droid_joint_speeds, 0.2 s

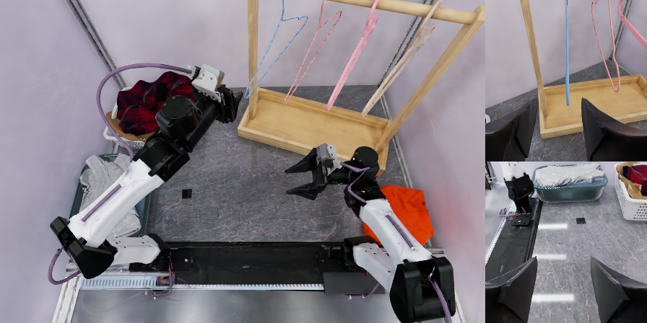R joints 9 54 27 25 -80 -2, 181 -105 238, 0 100 0, 100 0 0, 59. L joints -42 72 79 -4 -12 2, 336 55 438, 86 -50 4, -50 -87 -1, 47. Camera -162 1 967, 49 4 -87, 1 -100 -4

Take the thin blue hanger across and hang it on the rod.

[0.00, 0.00, 0.00, 0.00, 0.00, 0.00, 0.29, -0.03, -0.09, -0.04, -0.06, -0.03, 0.02, 0.44]
